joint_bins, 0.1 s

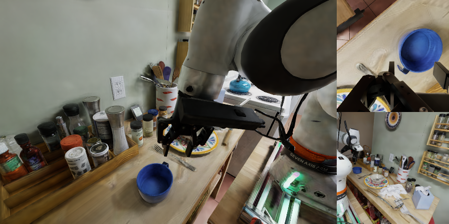R joints 7 -24 51 -154 33 146 63, 256 357 151, 10 15 -98, 54 82 18, 60. Camera 88 566 408, 63 -63 -46, -69 -72 4

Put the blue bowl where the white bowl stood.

done
